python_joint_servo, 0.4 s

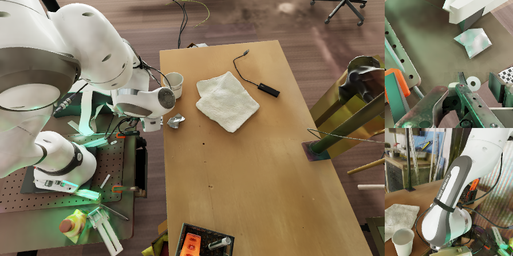R joints -18 25 44 -156 28 149 30, 194 232 -85, -53 31 -79, 50 87 0, 36. Camera 432 -267 724, 3 47 -88, 100 -6 0
arm.servo_j([-0.319, 0.428, 0.770, -2.724, 0.488, 2.605, 0.523])
arm.gripper.move(0.036)

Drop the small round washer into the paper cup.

arm.servo_j([-0.310, 0.447, 0.756, -2.727, 0.479, 2.624, 0.521])
